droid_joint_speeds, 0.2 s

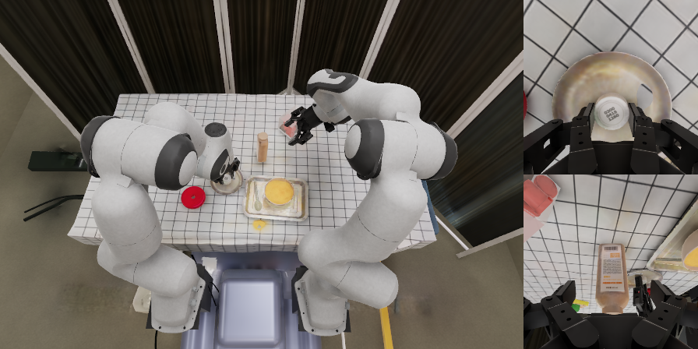R joints -31 22 31 -120 37 124 10, 545 -137 149, -10 66 -74, -99 -15 1, 85. L joints -20 14 1 -150 -1 164 -100, 410 112 24, 0 -1 -100, 61 -80 1, 37. Camera -155 -32 1107, 47 0 -88, 2 -100 1

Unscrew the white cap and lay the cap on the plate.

[0.00, 0.01, 0.00, 0.01, -0.01, 0.00, 0.01, 0.00, 0.00, 0.00, 0.00, 0.00, 0.00, 0.00, 0.00, 0.99]
